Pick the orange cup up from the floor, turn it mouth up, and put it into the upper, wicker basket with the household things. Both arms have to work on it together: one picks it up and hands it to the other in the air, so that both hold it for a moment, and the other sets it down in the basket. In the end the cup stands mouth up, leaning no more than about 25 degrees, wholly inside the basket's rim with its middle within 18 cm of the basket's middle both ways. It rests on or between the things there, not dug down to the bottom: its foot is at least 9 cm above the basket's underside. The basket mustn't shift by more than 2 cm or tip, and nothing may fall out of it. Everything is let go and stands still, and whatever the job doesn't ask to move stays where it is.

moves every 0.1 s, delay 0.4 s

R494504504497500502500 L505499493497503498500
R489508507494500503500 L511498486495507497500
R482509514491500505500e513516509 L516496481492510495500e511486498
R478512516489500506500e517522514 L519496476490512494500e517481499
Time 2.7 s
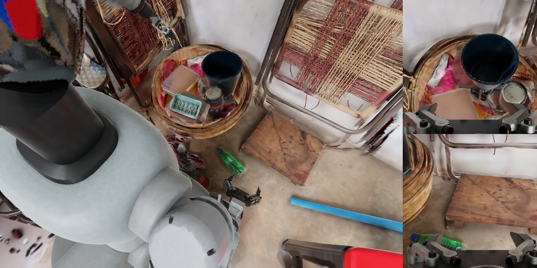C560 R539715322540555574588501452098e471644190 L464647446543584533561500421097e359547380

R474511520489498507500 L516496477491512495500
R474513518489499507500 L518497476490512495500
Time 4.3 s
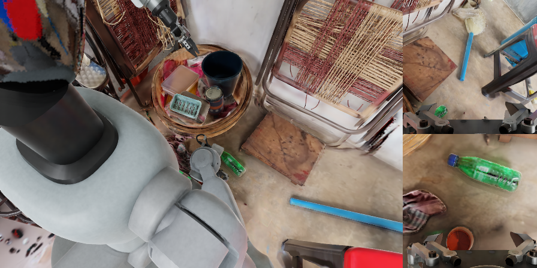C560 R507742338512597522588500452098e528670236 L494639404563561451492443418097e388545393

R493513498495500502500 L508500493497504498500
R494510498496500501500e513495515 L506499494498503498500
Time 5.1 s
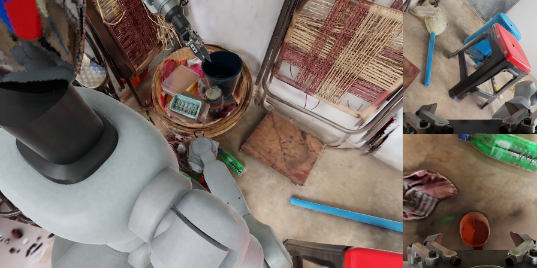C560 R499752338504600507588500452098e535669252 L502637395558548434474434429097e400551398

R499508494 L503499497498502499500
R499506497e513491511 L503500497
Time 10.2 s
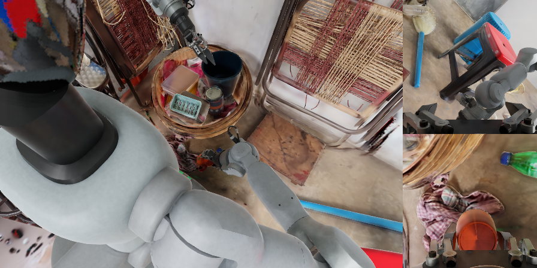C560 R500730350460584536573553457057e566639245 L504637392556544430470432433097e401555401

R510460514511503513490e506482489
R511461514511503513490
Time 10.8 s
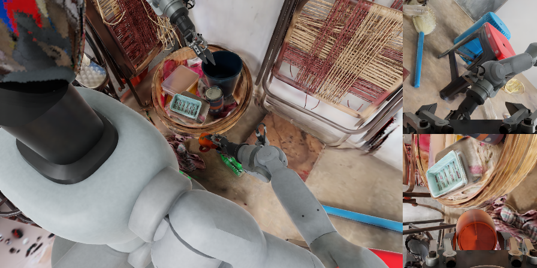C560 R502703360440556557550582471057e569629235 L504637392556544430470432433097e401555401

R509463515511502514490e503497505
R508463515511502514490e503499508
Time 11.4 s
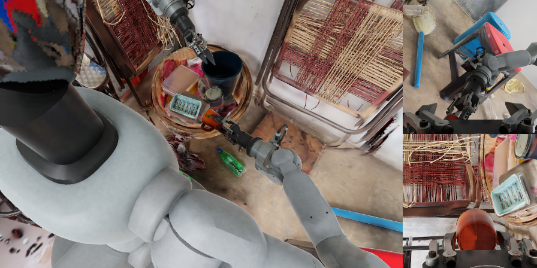C560 R505678369431519570520598493057e569628234 L504637392556544430470432433097e401555401

R507463517512503515490
R506464517511503515490e499510518
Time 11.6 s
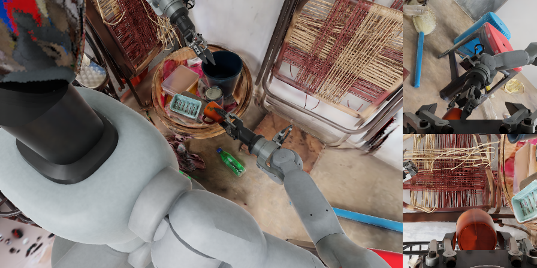C560 R506671371431507572510599501057e569629235 L504637392556544430470432433097e401555401

R506466515510502513490e500507520
R504471513509501511490
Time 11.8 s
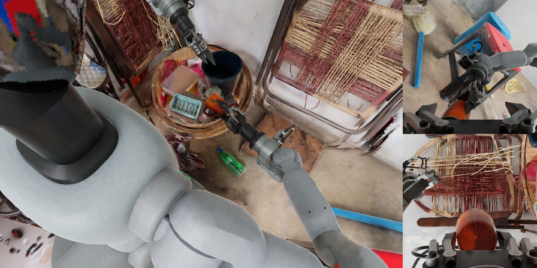C560 R508662374432493573500600509057e569631237 L504637392556544430470432433097e401555401

R504480510507501509490
R503484508505501507490
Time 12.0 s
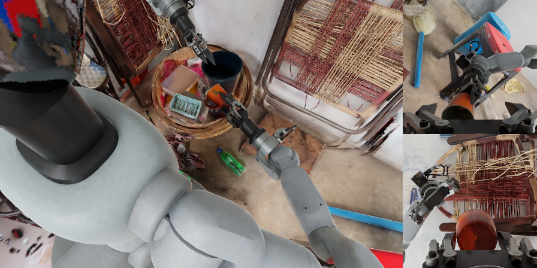C560 R509655378435480573489598517057e568634240 L504637392556544430470432433097e401555401

R503493505502501503490
R502498502e502497504
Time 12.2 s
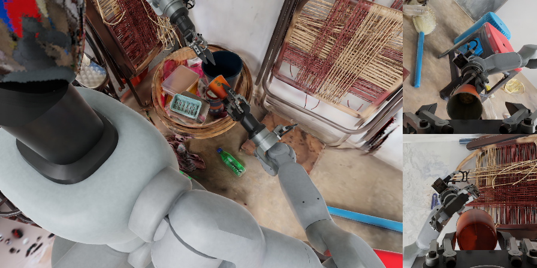C560 R510648380438469572481595524057e568635244 L504637392556544430470432433097e401555401

R502500501e503496503
hold
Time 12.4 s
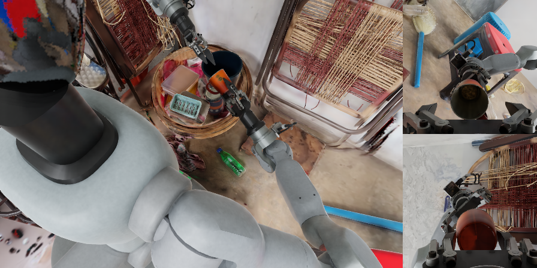C560 R510644382440462571476593529057e567637246 L504637392556544430470432433097e401555401

R502501500
R503500500
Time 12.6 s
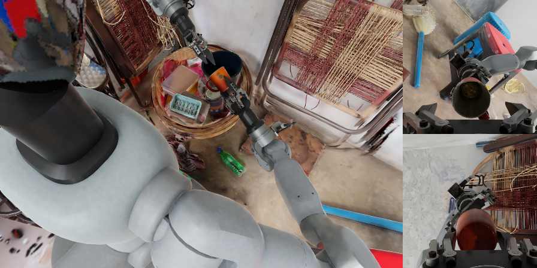C560 R510643383441460570474592530057e567638247 L504637392556544430470432433097e401555401

R502500500
hold
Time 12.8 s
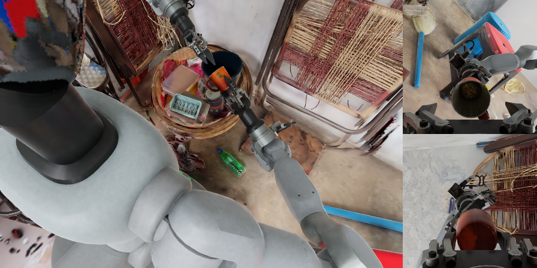C560 R510643383441460570474592530057e567637248 L504637392556544430470432433097e401555401

hold
hold
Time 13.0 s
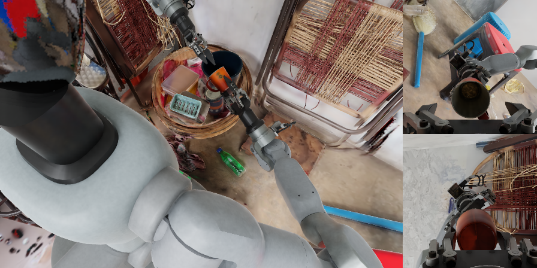C560 R510643383441460570474592530057e567637248 L504637392556544430470432433097e401555401

L506506492500501499495
L511510485500501499495
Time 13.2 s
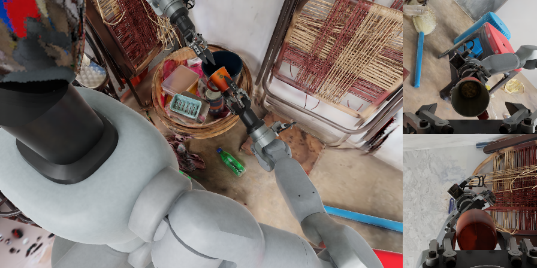C560 R511643383441460570474592530057e567637247 L504637392556544430470432433097e401555401

L512511482
L510507485
L508506488500501500493
L507504490500501500493
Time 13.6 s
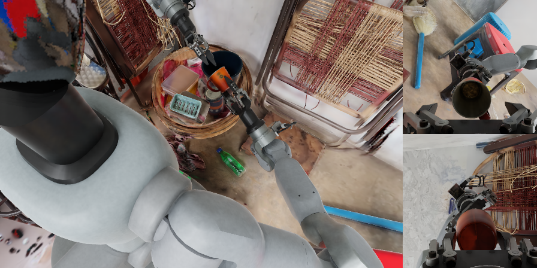C560 R511643383441460570474592530057e567637247 L506638391556544430469433433095e401556401

L506504492500500500495e500506502
L506503493e498506502
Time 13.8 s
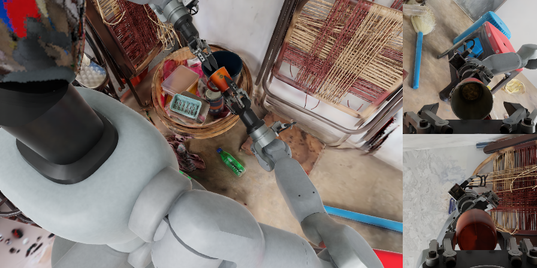C560 R511643383441460570474592530057e567637247 L508640387556544430469433433092e403557401

L504503493
L503502495
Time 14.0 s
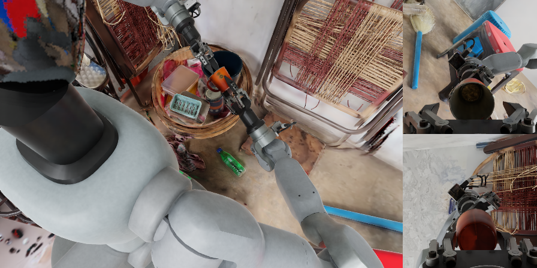C560 R511643383441460570474592530057e567637247 L509641385556544430469433433089e404557402

L503502496
L504502495
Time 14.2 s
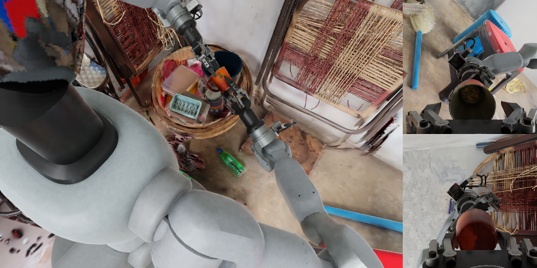C560 R511643383441460570474592530057e567637247 L510642384556544430469433433086e404558402

L504502495
L502501497500501500460
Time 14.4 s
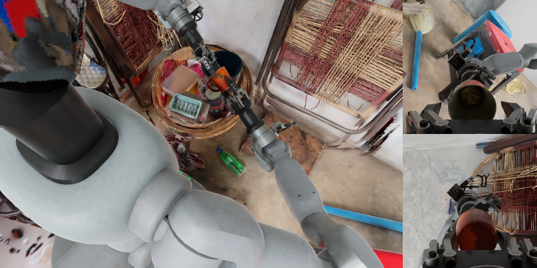C560 R511643383441460570474592530057e567637247 L511643383556544430469433433086e403558402

L501500499500501500460
L501499500500500499460
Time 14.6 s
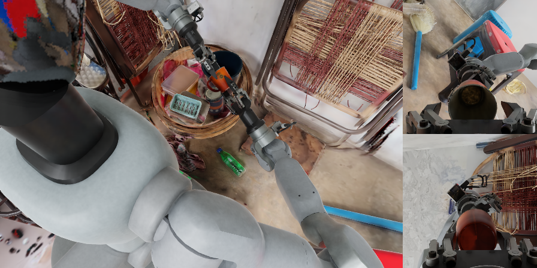C560 R511643383441460570474592530057e567637247 L512643383556544430469433433086e404559402

L501499500500500499460
L501499499500500500460
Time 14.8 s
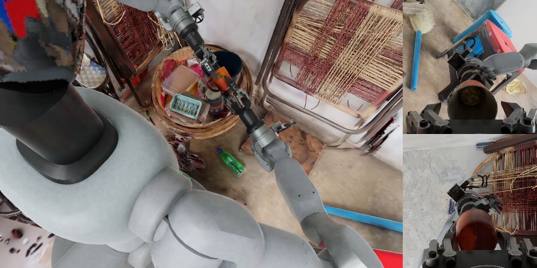C560 R511643383441460570474592530057e567637247 L512644382556544430469432433081e404559402

L501499499500500500460
L500499500
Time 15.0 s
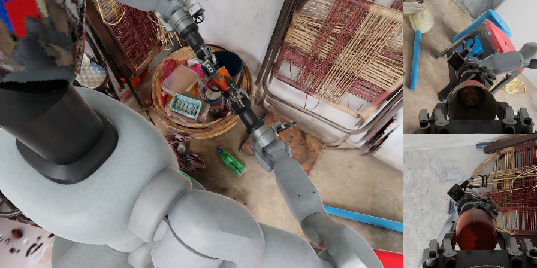C560 R511643383441460570474592530057e567637247 L512644382555544429469432433063e404559402

L500499500
hold
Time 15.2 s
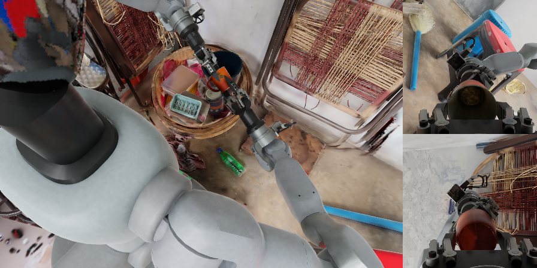C560 R511643383441460571474592530057e567637247 L512644382556544430469433433063e404559402

L500500500
L500500500
hold
R500500500500500500531
R500500500500500500531
R500500500500500500527
R500500500500500500510
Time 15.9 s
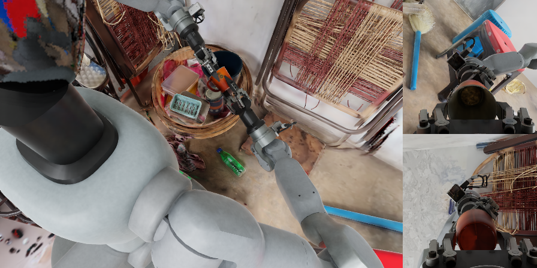C560 R511643383441460571474592530057e567637247 L512644382556544430469433433063e404559402

hold
hold
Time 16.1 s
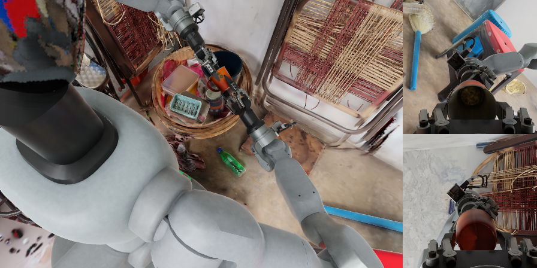C560 R511643383441460571474592530068e567637247 L512644382556544430469433433063e404559402

hold
hold
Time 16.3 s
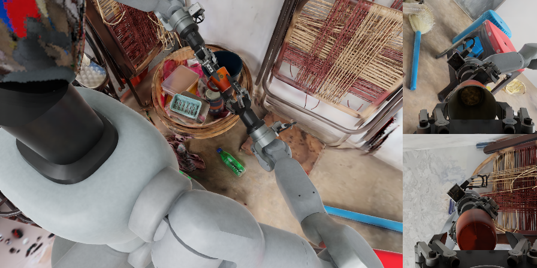C560 R511643383441460571474592530086e567637247 L512644382556544430469433433063e404559402

R503502496 L492497511503500503490
R507504492 L485494522505499505490
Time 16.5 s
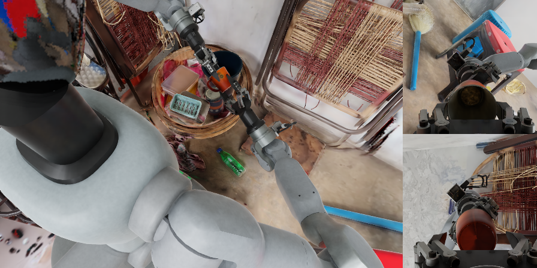C560 R511643383441460571474592530086e567637247 L512644382556544430469433433063e404559402

R508507492 L483494533508498507490
R507507493 L481500535508497508490
R505506493e505491500 L481501535508497508490
R504505495e506490502 L488501523505499505490
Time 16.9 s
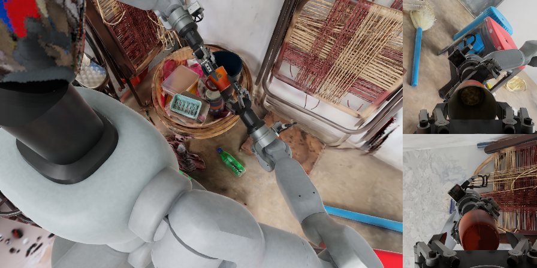C560 R511642382441460570474592530086e568637247 L510643383554547430470433432063e404557402

R504506496 L489503524506499506490e508487494
R505506495 L484507528508498509490e511484492
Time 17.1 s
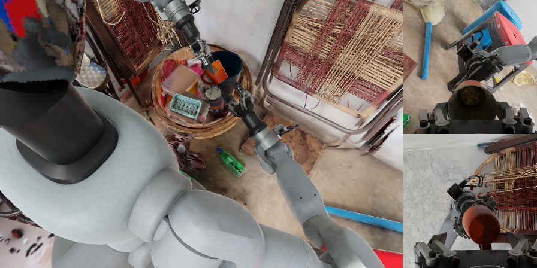C560 R513643381441460570474592531086e568636246 L506642390552554434475435428063e402554400

R506506494 L481507535510497509490
R504505495 L488504523506498505490
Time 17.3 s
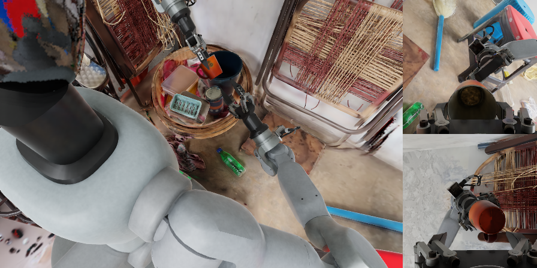C560 R514644379441460570474592531086e568635246 L503643396550559437479438425063e402552399

R504506495e504492502 L489506522505498506490
R505505494e505491502 L485510528507498509490e517490494
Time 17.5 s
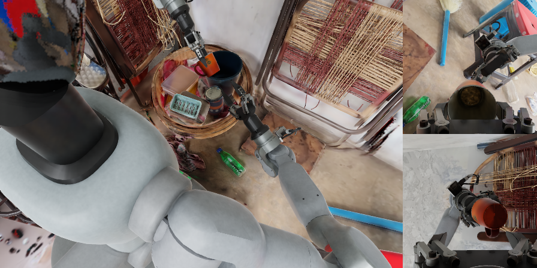C560 R514644378441460570474592530086e569633246 L500644400548564440482440422063e404550398

R506507494 L483511535509498509490e520489493
R504506496 L489506523506499505490
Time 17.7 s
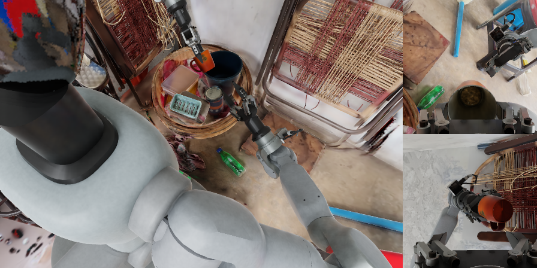C560 R515645378441460570474592531086e569633245 L497645406545570445487444418063e405547397

R503504497 L489509522506498506490
R502503496 L486513526508498508490
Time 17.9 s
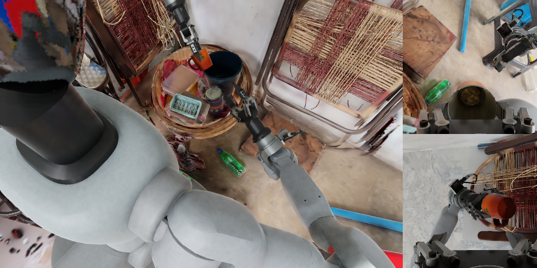C560 R516645376441460570474591531086e570632245 L495646410542574447490446416063e406546396

R503504496e504493503 L484516532509498509490
R502504497e504492504 L489511521505499506490e518497496
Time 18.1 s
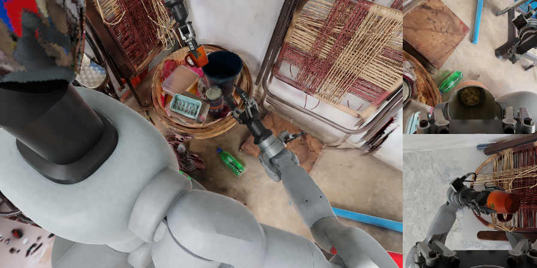C560 R517646376441460570474592530086e570631245 L492648416538579452494450413063e410544395

R501504499 L489513521506498506490e521497496
R500503500 L485517526508498508490
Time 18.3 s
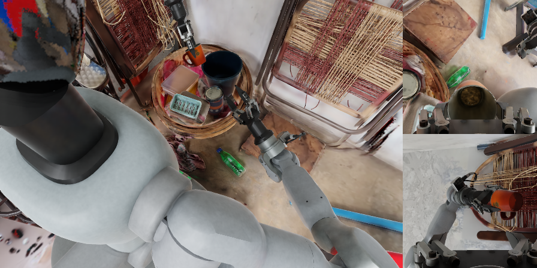C560 R517646375441460570474592531086e571630245 L489650420535582456497454411063e412544395

L483520530508498509490
L489514520505499506490
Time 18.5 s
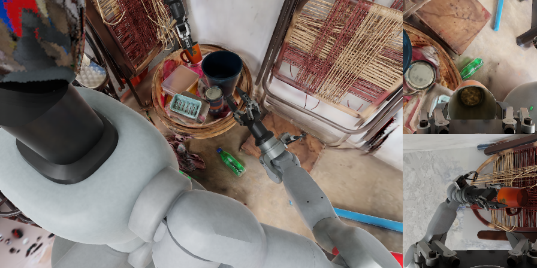C560 R518647374441460570474592531086e571629245 L487653425531586460500458409063e414543394

Re503494505 L490515520505499506490
Re504493506 L487521524507498507490e521506499
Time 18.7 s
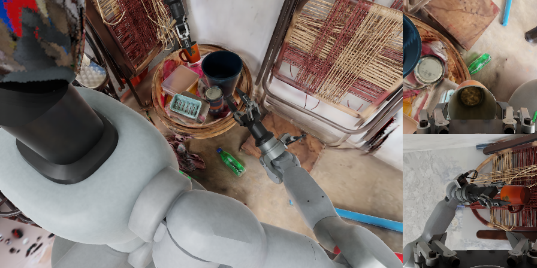C560 R518647374441460570474592530086e572629246 L485655429528589465503463407063e418543393

L485526527508498508490e524508499
L489516518505499506490
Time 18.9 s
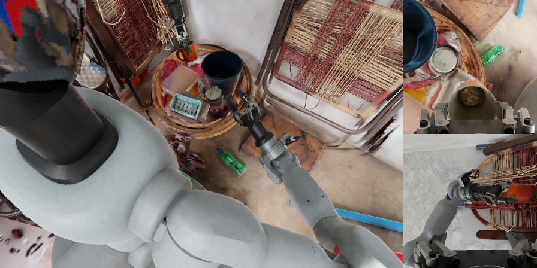C560 R518647374441460570474592530086e572628246 L482659434523592469505467406063e421544393

L490517517505499505490
L489523521506498506490
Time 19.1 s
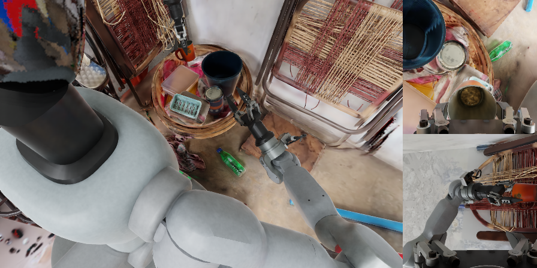C560 R518647374441460570474592530086e572628246 L480662438520594473507471405063e423545394

L487528521506498507490
Re504493506 L489529520506499507490
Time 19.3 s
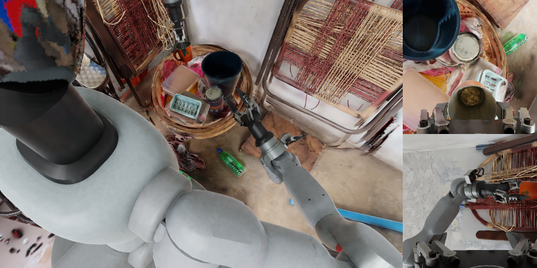C560 R518648374441460570474592530086e572627247 L477667442515596477510476403063e428546393

Re504493506 L490530520506499507490e518519504
L489532519505499506490
